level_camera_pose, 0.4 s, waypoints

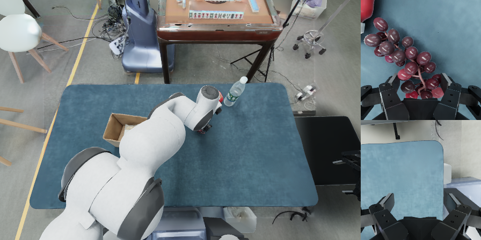R 551 574 32, 0 100 -3, -6 -3 -100, 85. L 112 836 325, -1 100 0, 61 0 -79, 64. Camera 874, 1 92 39, 100 -1 0
R638643258500600497494497400085 L528709331499600500561500421064

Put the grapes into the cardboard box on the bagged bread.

R638644258 L516685329497600496536497407024
